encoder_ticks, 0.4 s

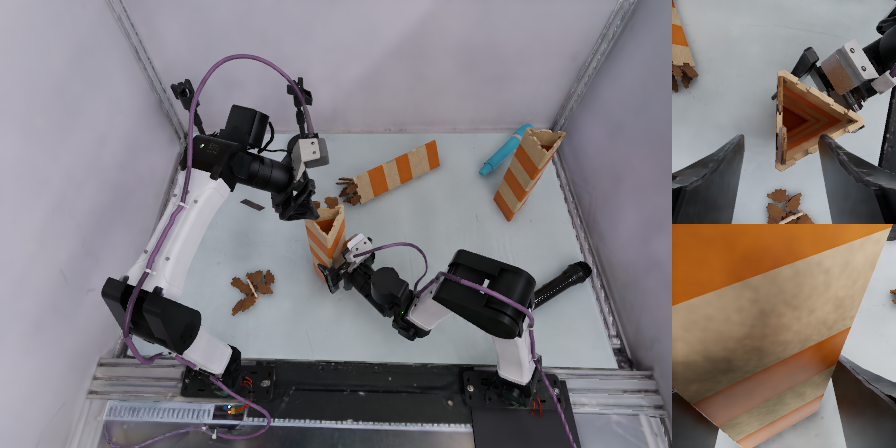R joints 62 113 35 74 18 1, 272 80 94, 73 68 -4, 68 -73 1, 73. L joints -17 88 99 -70 43 46, 284 112 300, 15 -78 -61, -98 -21 3, 53. Camera -184 21 963, 53 6 -85, 4 -100 -4
2748,3331,2451,2894,2250,2062,73,1850,3051,3174,1255,2541,2571,53

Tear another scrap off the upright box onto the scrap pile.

2744,3329,2445,2866,2246,2061,67,1846,3041,3150,1276,2520,2563,54
